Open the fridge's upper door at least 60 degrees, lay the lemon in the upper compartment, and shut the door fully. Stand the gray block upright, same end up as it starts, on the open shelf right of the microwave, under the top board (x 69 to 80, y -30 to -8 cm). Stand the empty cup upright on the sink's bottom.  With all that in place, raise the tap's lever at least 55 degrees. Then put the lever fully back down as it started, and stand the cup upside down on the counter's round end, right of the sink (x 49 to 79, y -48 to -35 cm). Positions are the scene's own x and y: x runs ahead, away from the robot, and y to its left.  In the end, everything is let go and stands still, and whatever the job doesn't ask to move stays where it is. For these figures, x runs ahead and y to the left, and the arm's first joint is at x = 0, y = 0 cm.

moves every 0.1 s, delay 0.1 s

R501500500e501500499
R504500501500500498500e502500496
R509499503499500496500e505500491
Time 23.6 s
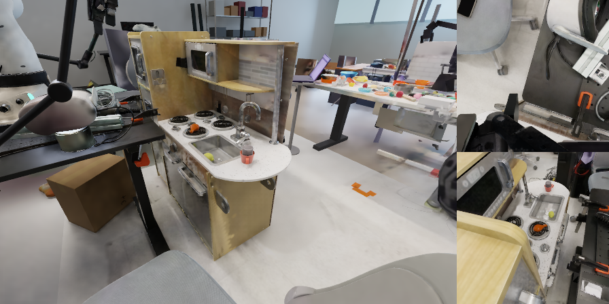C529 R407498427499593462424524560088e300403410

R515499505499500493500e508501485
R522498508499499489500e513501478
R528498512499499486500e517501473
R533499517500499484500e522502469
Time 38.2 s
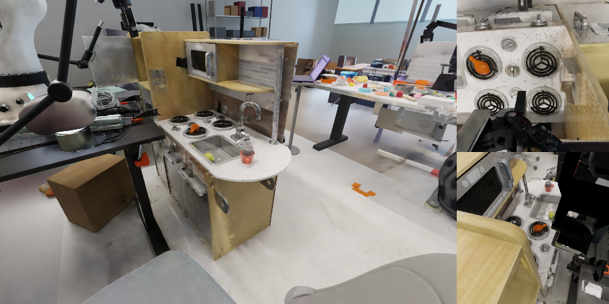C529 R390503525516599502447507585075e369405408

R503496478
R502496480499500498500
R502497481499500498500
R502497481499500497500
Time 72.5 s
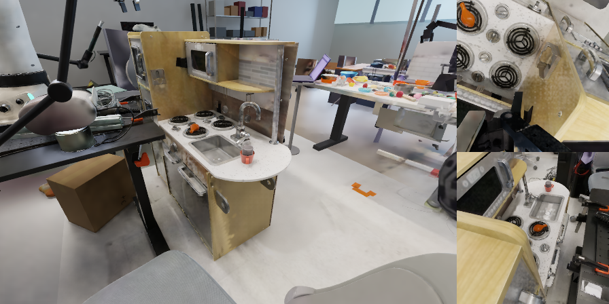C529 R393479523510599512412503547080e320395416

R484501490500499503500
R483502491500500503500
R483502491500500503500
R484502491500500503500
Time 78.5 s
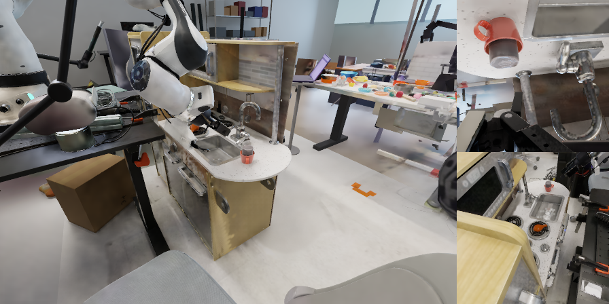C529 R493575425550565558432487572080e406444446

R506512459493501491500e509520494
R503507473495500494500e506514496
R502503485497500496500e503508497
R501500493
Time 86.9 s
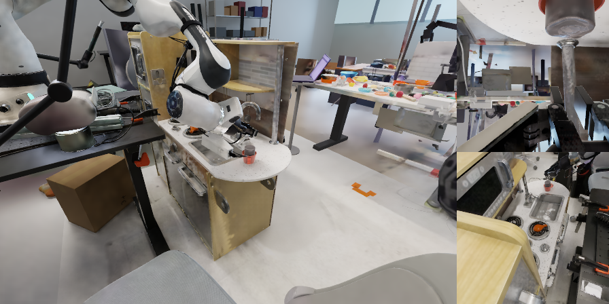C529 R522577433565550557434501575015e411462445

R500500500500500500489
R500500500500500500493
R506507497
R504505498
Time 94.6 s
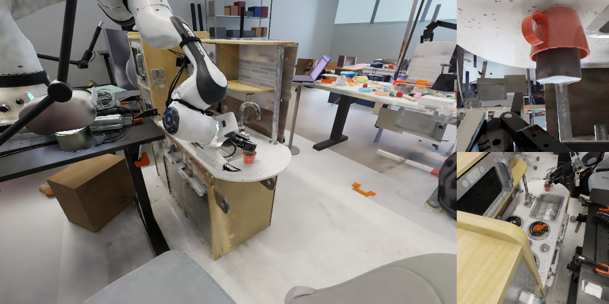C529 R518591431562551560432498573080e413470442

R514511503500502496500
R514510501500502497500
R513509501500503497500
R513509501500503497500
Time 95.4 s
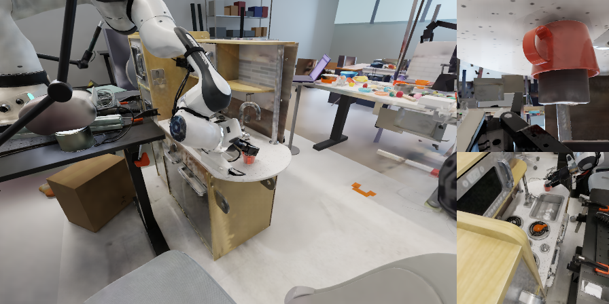C529 R521596433562550560431499572080e413476441

R509504499501503498500
R508503498501503498460
R507502498501503498460
R507501498501503498460
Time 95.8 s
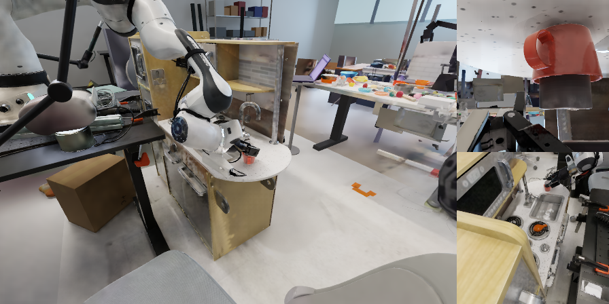C529 R521597434562551560430499572072e413478441

R507501498501503498460
R506501499501503498460
R504501499500502499460
R502501499499501499461
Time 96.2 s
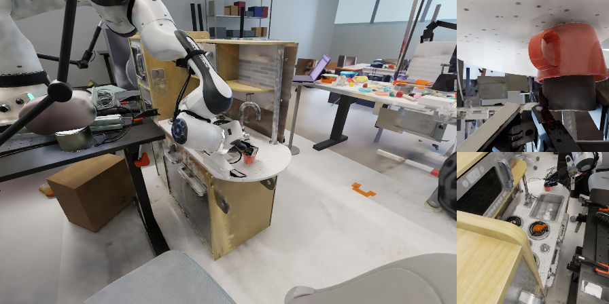C529 R523597433564549560432499574037e413478440

R500501499499500499467
R499501500499500499467
R499501500499500500467
hold
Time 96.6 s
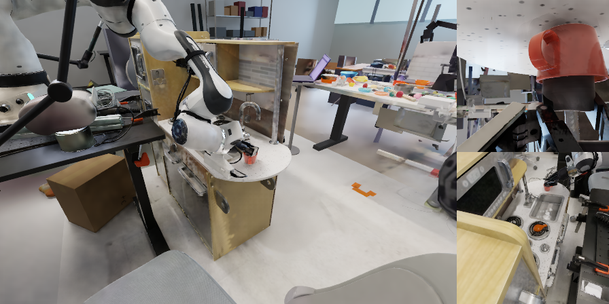C529 R523597433565549559433499574034e413478440

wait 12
R498494500
R498488500
R498476500
R498465500
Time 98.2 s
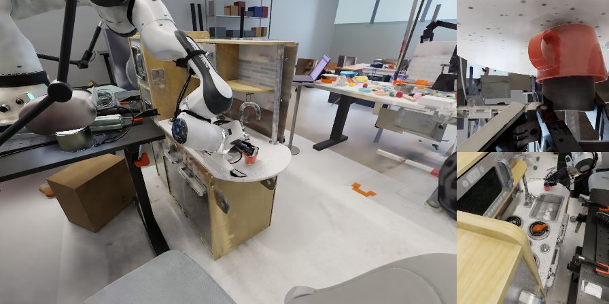C529 R524597433565549558433500574034e413478440

R497447501
R495433502
R483425507
R471422512503501501490
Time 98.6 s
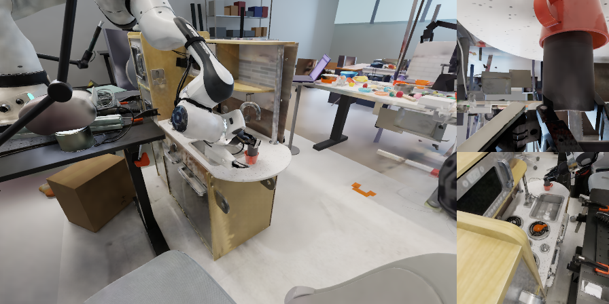C529 R525586432565550557433503574034e413470442

R456423519504503502490
R459442518504502502490
R451442520504502501490
R447440521503502501490
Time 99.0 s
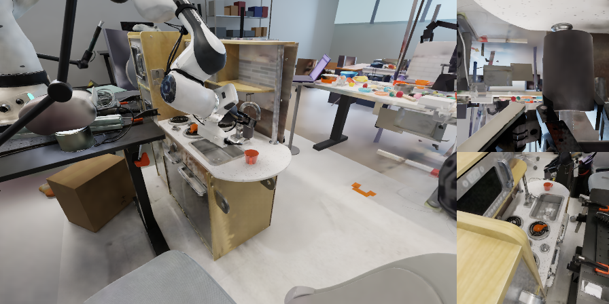C529 R519569436566550556435502576034e408452448

R442433521503503500490
R454443516502502500490
R454440520503503499490
R454438522503503499490
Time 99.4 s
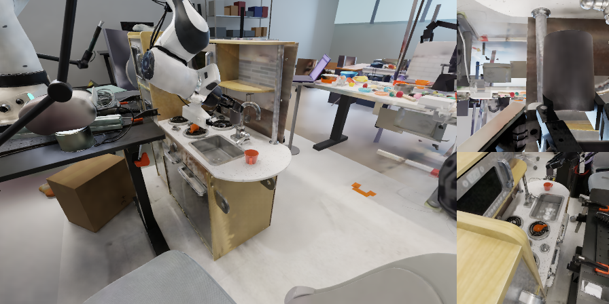C529 R507557441567551554437501578034e399435452

R459437532503504499490
R464434541503504498490
R476441547503505498490
R486449548503505497490
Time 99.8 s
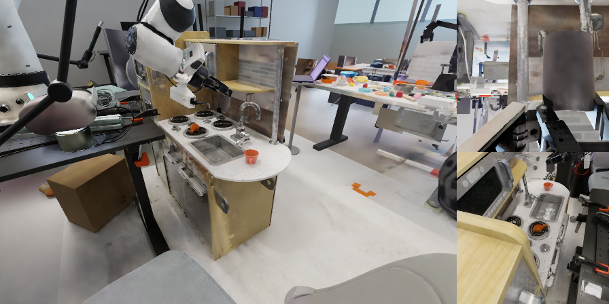C529 R497544450568552551439501580034e388421454

R494457546504505497490
R498468530504504497490
R504473529503504497490
R509474530503504497490
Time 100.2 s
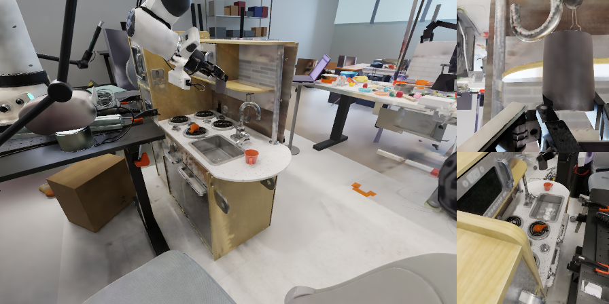C529 R494536463570552549442500582034e378413456

R513474533503504497490
R524476536503503497490
R533480536503503497490
R543486532503503497490
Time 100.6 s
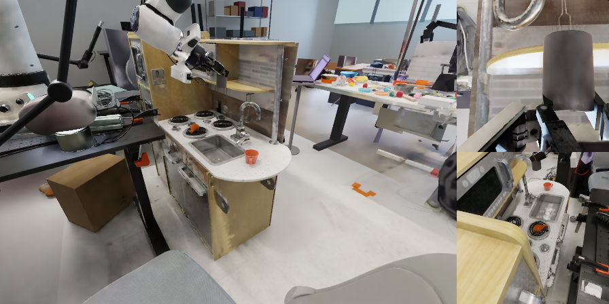C529 R495533473571552547445501583034e376413458

R547493528503502498490
R541499519503502498490
R539502516503502499490
R537503513503502499490
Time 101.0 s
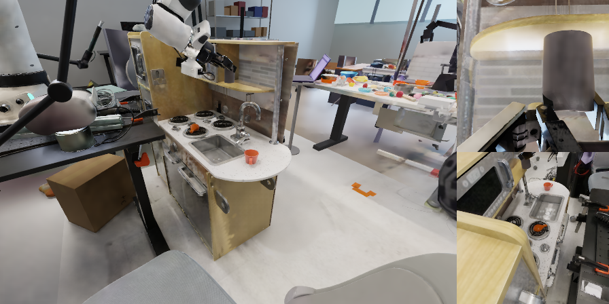C529 R503531482572551547445502583034e378416462

R536500513503503499490
R534498512503502499490
R528497509504502499490
R524499505504502499490
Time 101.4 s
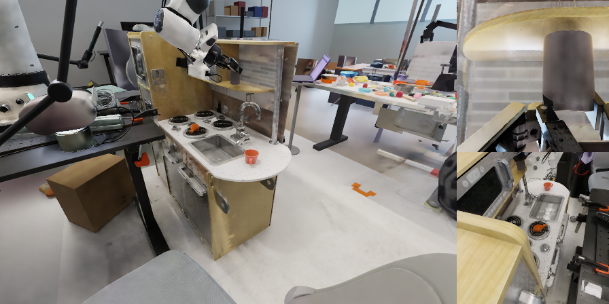C529 R509533485572551546445502583034e381421465

R520501503504502499490
R518502502504502499490
R516499502504502499490
R516499502504502499490
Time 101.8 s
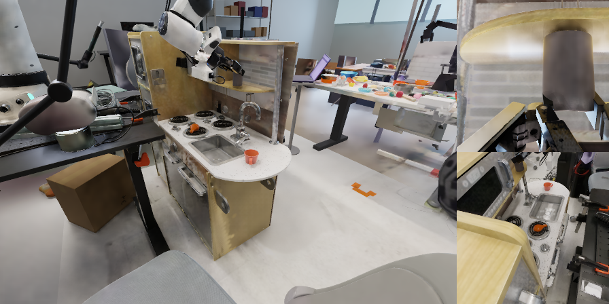C529 R511535486572551546445503584034e383424467

R516499503504502499490
R516499502504502499490
R515500502504502499490
R514500501504501499490
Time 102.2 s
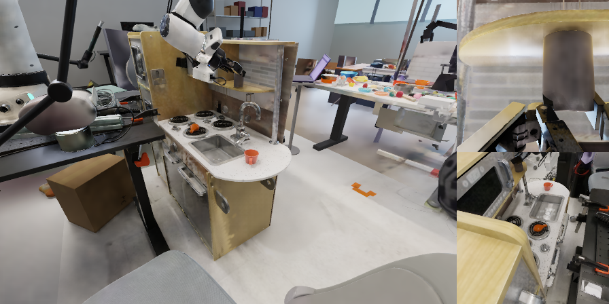C529 R513536487573551546445503584034e384425468

R512500501504501500490
R511500501504501500490
R511500501504501500490
R510500501504501500490
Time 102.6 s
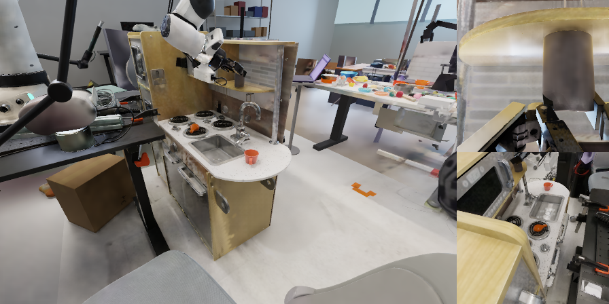C529 R513536487573551546446502584034e384426468

R509500501503501500490
R507500501
R504500501
hold
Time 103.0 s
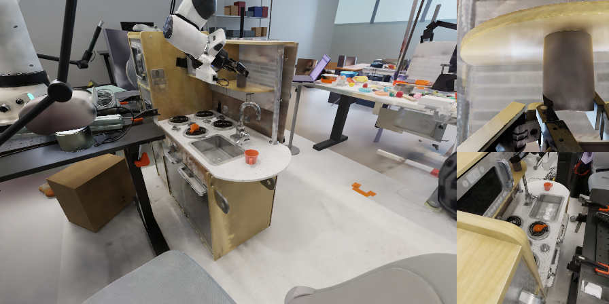C529 R516536487574550546447500585034e386427468

hold
hold
R498500501
R498500501
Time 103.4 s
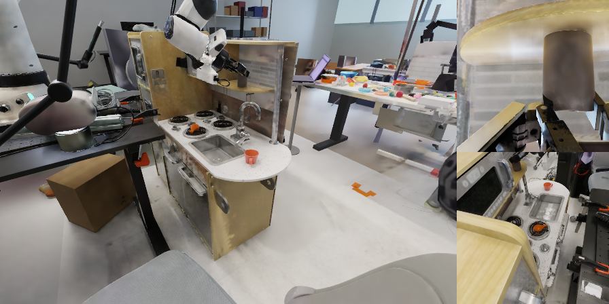C529 R516536487574549546447500585034e386428468

R498500500
R498500500
R498500500
R498500500
R498500500
R498500500
R498500500
R498500500
R498500500
R498500500
R498500500
R498500500
R498500500
R498500500
R498500500500500500535
R498500500500500500535
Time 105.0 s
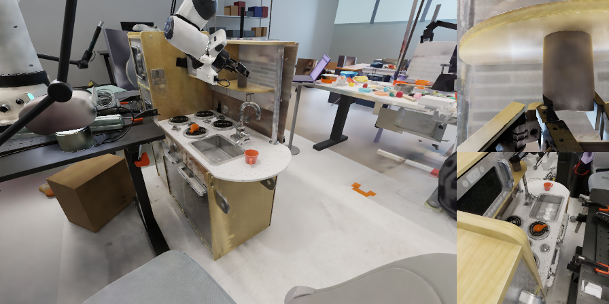C529 R516536487573549547447500585034e386428468

R498500500500500500535
R501496500500500499527
R504493501500500498518
R505492501500500498510
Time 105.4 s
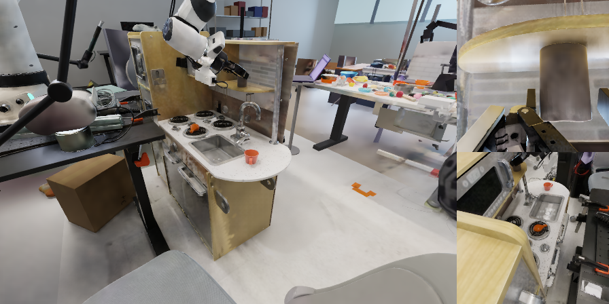C529 R515538487573550547446499584063e386428468

R505492500
R505493500
R504494499
R502496499
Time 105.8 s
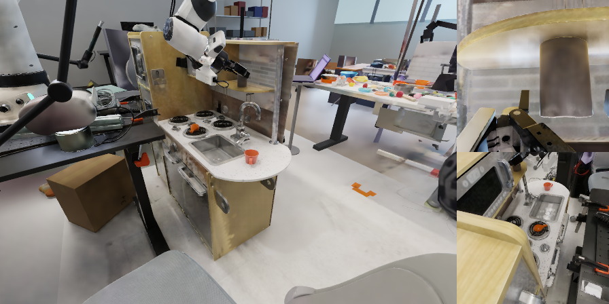C529 R515537488573549547446499584069e386428468

R501498499
hold
hold
hold
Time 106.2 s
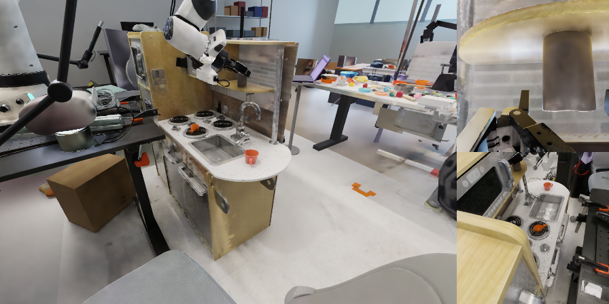C529 R516536487574549547446500584069e385427467

R489497493
R478493487
R467489479
R458485474500500502500
R463486480
R461485479501499503508
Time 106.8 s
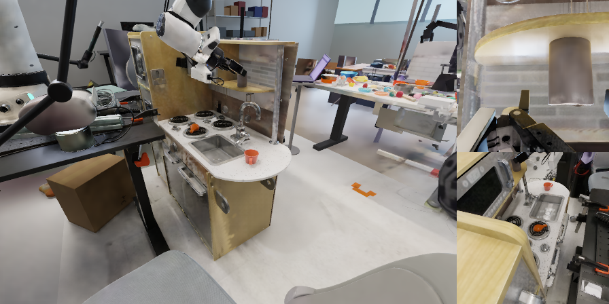C529 R510534481574550545448501585069e383422465

R460485479500498503508
R460486478499497504506
R467488483499497503500
R470489485499497503507
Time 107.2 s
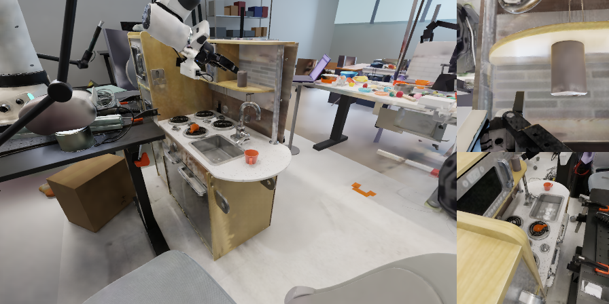C529 R502531475573552544448501586077e378415460

R473491487499498503506
R475492488499498503505
R477493489499498503500
R480494490499498503500
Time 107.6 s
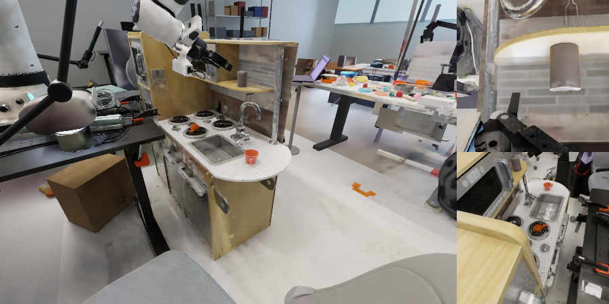C529 R496528471572553544448500585084e374411456

R483494491498499503500
R485494492498499503500
R486495492498499503500
R486495492498499502500
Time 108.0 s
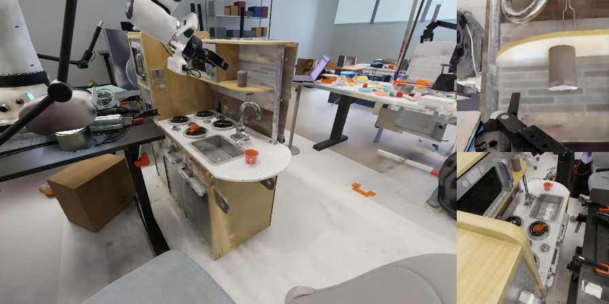C529 R493527468571554545447500585084e372408453

R488496492
R490496494
R492497495
R494497497
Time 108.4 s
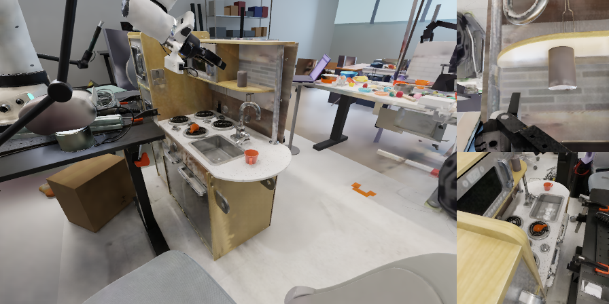C529 R491526467571554544447499585084e371407452

R495498497498499502500
R495498497498499502500
R495498497
R496498498
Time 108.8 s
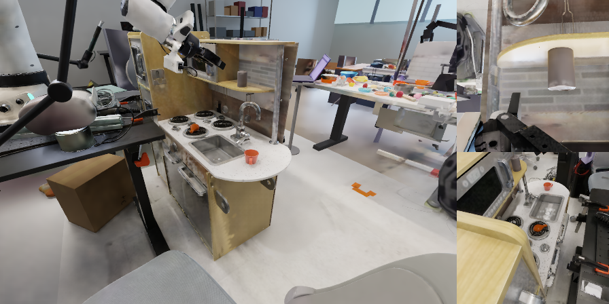C529 R490526467571555544447500585084e370406451

R497498499
hold
hold
hold
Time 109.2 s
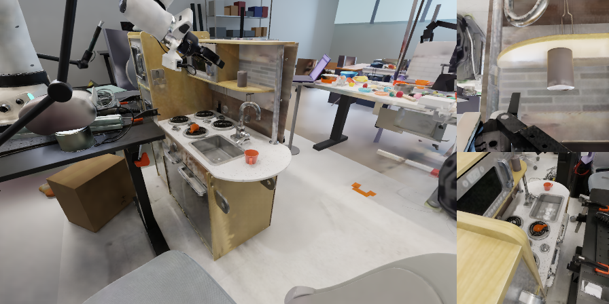C529 R489526466570556544446501584084e369406451

hold
hold
hold
hold
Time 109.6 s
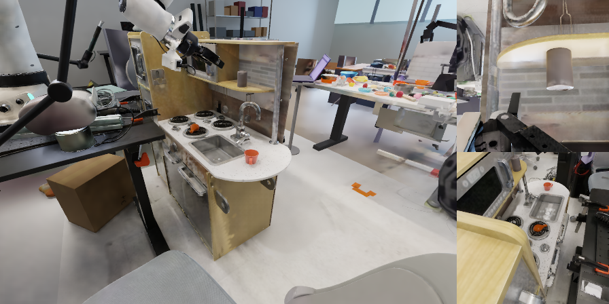C529 R489526466570556544447500585084e369406450

hold
R506501498499499500500e504503503
R519502492497497498500e512509507
R539504484495495497500e525519512
R560509475492491495500e540532519
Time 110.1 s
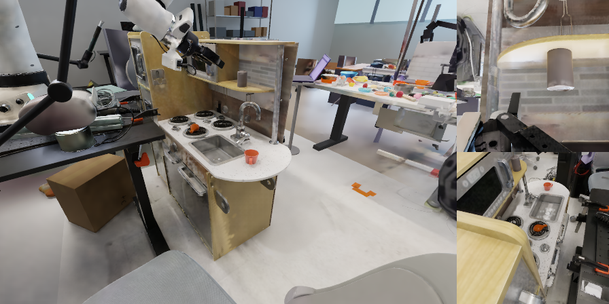C529 R490525465569557544445501584084e370406451

R577520468489487496500e557548523
R584538461486484499500e570565524
R581559457483481503500e578581520
R571582455481478509500e581594513
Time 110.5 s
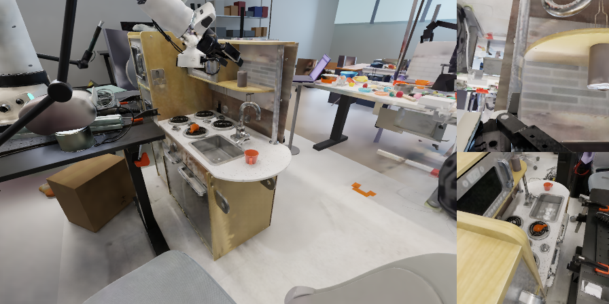C529 R508525455566559546436512576084e380415453

R556602453480476514500e579605503
R538617451481476519500e573611492
R524594467487483515500e553588492
R510597467488484517500e544587485
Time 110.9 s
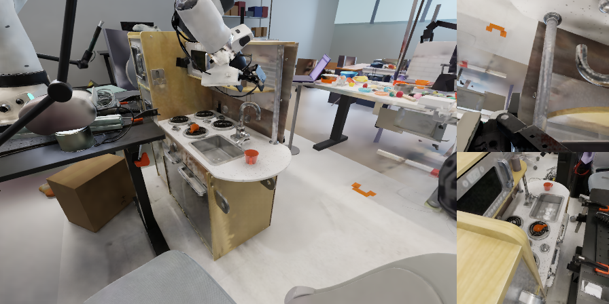C529 R521547440548575545420517557084e399436454

R497596467489485519500e535584480
R488595465490485521500e530582475
R483588467492487520500e524575473
R485571476495491516500e517561476
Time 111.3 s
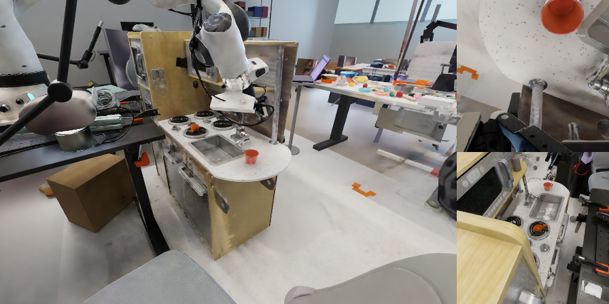C529 R519570429528588539410509544084e408455450

R491548488498494510500e511543483
R496529498501496506500
R498517504502498504500
R497513505503498504500
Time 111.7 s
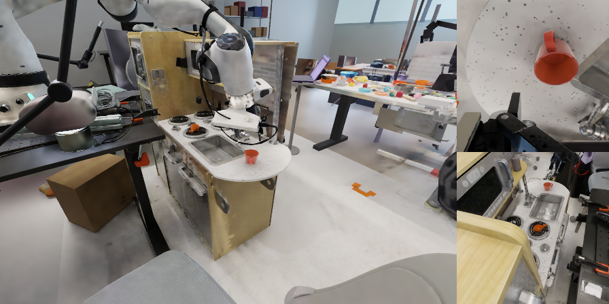C529 R517582423518592535408504538084e412465447

R495513504504499503500
R493515504504499503500
R494515502503499503500
R497511501
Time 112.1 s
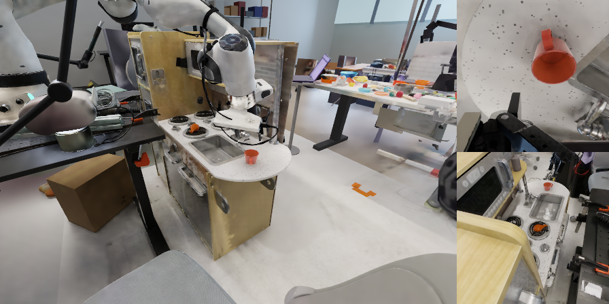C529 R517583424516592536407501537084e412467446

R501506502
R503501503
R503497503
R502497503
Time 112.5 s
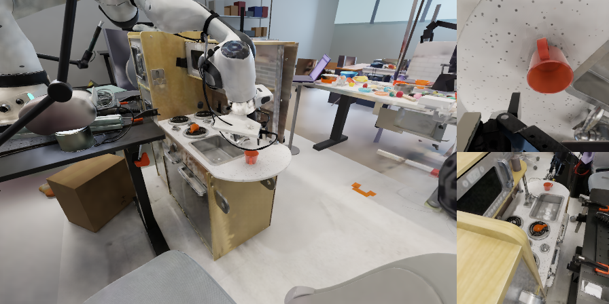C529 R516586423514592537407499537084e412469445

R501497502
R500498501
R499498501
R499499501
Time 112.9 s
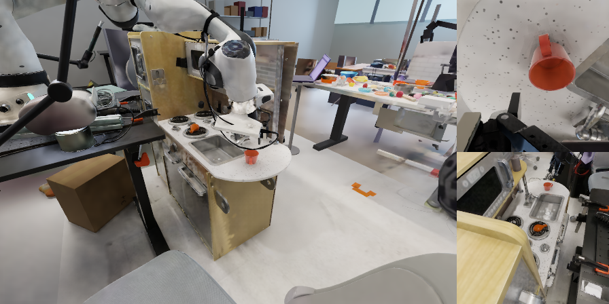C529 R517585424514592538407500537084e412469445

R498499501
R498499500
R498498500
R499498500
R499498500
R499498500
R499498500
R499498500
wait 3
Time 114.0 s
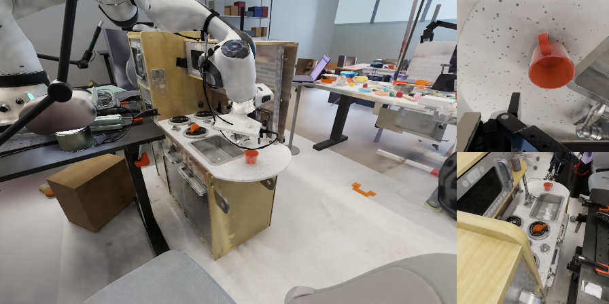C529 R517585424515591538407499537084e412469445

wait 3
R502511503496500501500
R505520507493500502500
R508530510490500503500
R511538510487500505500
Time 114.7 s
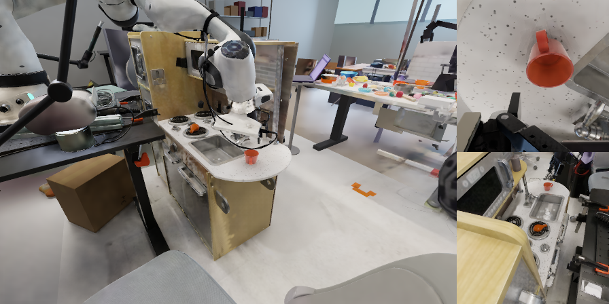C529 R516586426514591538407499537084e412469445

R514543509485500505500
R516543507486501505500
R514537503487501504500
R512533500490501503500
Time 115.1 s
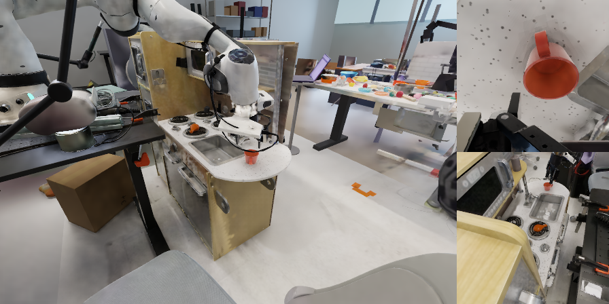C529 R518594430511595530407499537084e412476447

R510529499492500502500
R509527498494500501500
R508523497495500501500e501524484
R507521497495501501500e501522483
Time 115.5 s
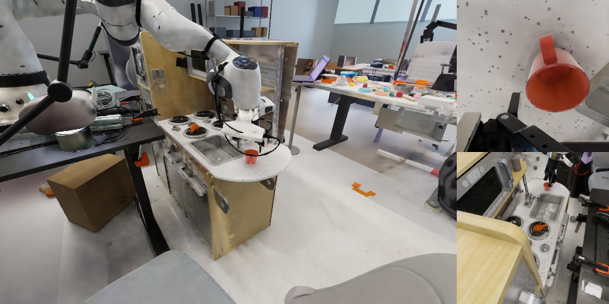C529 R519600431510596526407499537084e412482446

R507520499496501501500
R508519500
R507519500
R507520500
